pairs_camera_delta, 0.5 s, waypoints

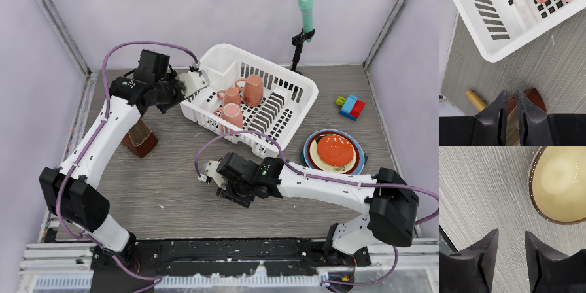R 58 141 903, -33 23 92, 33 -88 34, 32. L -133 -138 885, 35 -15 92, 42 91 -1, 12. Camera 944, -2 -50 -87

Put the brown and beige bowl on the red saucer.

R: position x=-16 y=-26 z=-5 rotation rx=+7.2 ry=-2.0 rz=-0.6 grip=-1 | L: position x=-1 y=+13 z=-1 rotation rx=-2.8 ry=-0.1 rz=+0.7 grip=+1
